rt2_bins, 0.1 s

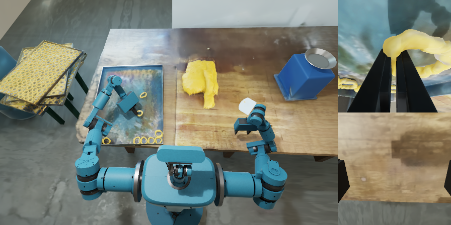R 378 -422 86, 0 -1 -100, 3 -100 1, 72. L 513 302 52, -34 -44 -83, 80 -61 -1, 3. Camera -148 23 1215, 50 3 -86, 4 -100 -1

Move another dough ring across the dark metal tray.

0 128 128 128 128 128 128 0 142 124 123 128 127 139 251
